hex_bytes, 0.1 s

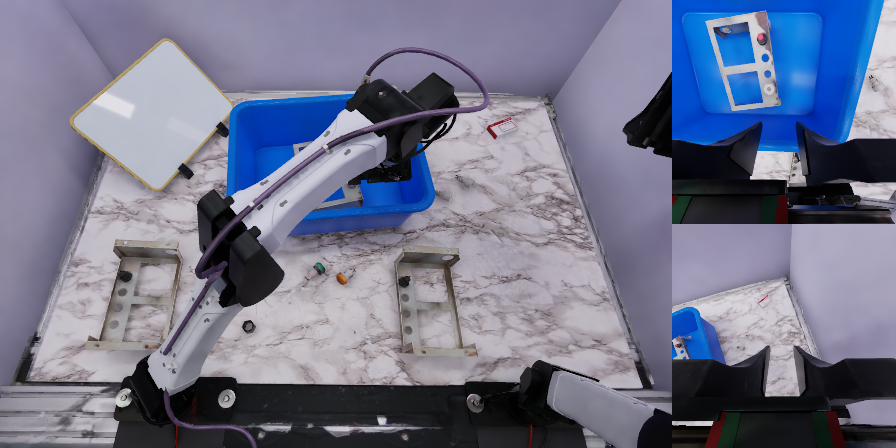R 441 383 355, 26 49 83, 95 0 -30, 40. L 71 559 397, -9 84 53, 99 3 13, 55. Camera 715, 1 89 47, 100 -1 0

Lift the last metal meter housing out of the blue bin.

8008008008008008008E98807D986E80A8347DA600
